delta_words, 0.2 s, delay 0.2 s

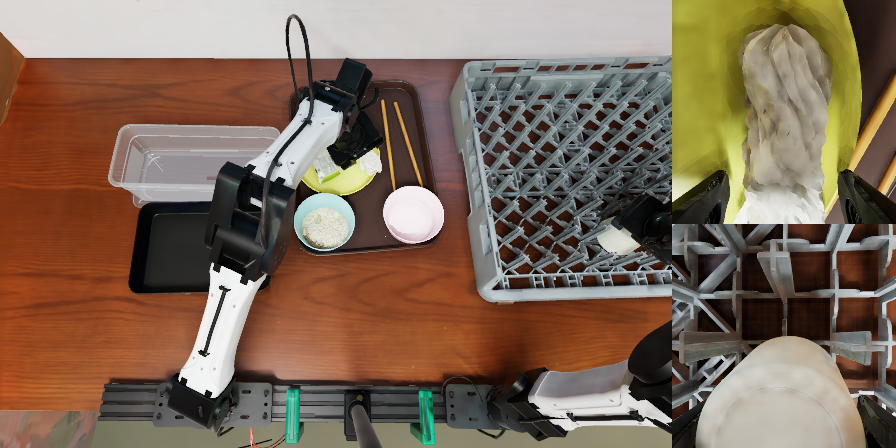R 551 702 239, 27 90 35, 73 5 -68, 64. L 58 760 430, 35 92 17, 81 -39 43, 52. Camera 792, 0 94 33, 100 0 0

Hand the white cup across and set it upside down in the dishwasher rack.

R left 6 down 8 near 3 tipleft 1 close 12 L down 2 away 1 tipaway 0 open 1
